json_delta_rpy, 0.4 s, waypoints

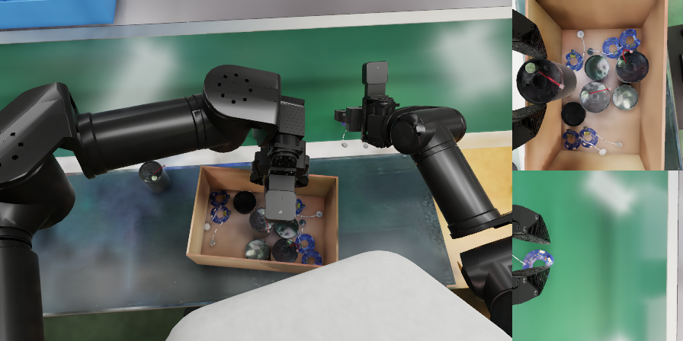R 635 -257 42, 60 -1 -80, -1 -100 0, 29. L 396 -35 167, 1 0 -100, 15 99 0, 59. Camera 148 28 861, 38 -2 -93, -7 -100 0

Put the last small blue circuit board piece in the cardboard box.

{"right": {"position": {"x": -0.9, "y": 0.8, "z": -15.5}, "rotation": {"roll": 0.1, "pitch": 0.3, "yaw": -0.2}, "grip": 0.30}, "left": {"position": {"x": -0.5, "y": 2.9, "z": -39.9}, "rotation": {"roll": 0.3, "pitch": 0.1, "yaw": -0.4}, "grip": 0.56}}
